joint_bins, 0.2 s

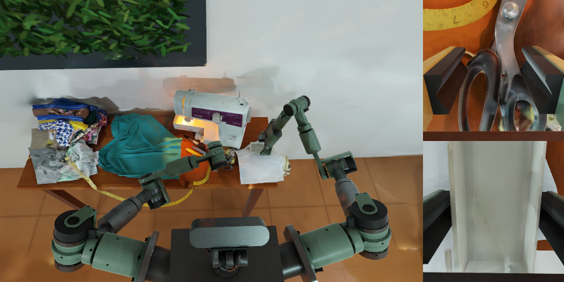R joints 146 -73 -101 -74 45 118 -56, 512 -252 67, 0 17 -99, 100 -3 0, 60. L joints 32 110 -40 -69 -26 100 -149, 464 -20 26, 24 -7 -97, 93 -28 26, 44. Camera -100 42 1231, 49 -3 -87, -4 -100 1

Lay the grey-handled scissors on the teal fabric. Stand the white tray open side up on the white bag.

127 127 129 128 127 128 127 162 126 125 132 127 123 127 125 118
